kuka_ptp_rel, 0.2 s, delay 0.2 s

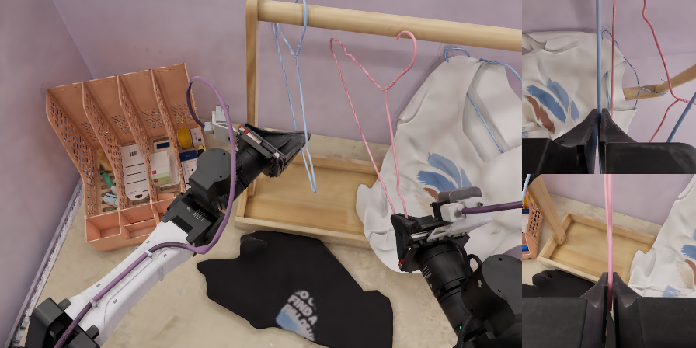R joints 14 72 82 -24 -7 -2, 382 -190 376, 90 35 -26, 36 -93 0, 4. L joints -27 110 94 19 4 -87, 518 -14 367, 85 -52 4, -7 -3 100, 3. Camera 144 3 912, 46 7 -88, 16 -99 1

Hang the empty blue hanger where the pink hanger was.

R: PTP_REL {A1 0.29, A2 3.19, A3 4.80, A4 -1.48, A5 0.27, A6 -0.09}
R: GRIP(0.0)
L: PTP_REL {A1 0.01, A2 0.04, A3 -0.05, A4 -0.04, A5 0.01, A6 -0.01}
L: GRIP(0.0)
